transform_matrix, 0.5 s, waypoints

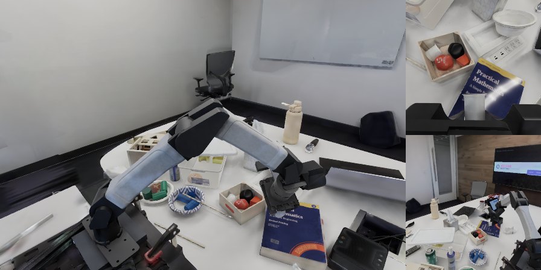R 430 -267 119, 47 35 -81, 76 -63 16, 37. Camera -105 -469 663, 63 63 -44, 69 -72 -4
matrix: 0.456 0.758 0.466 0.430 0.693 -0.631 0.348 -0.267 0.558 0.164 -0.814 0.119; gripper: 0.037

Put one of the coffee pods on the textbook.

matrix: 0.484 0.656 0.579 0.418 0.540 -0.744 0.392 -0.346 0.688 0.123 -0.715 0.102; gripper: 0.026
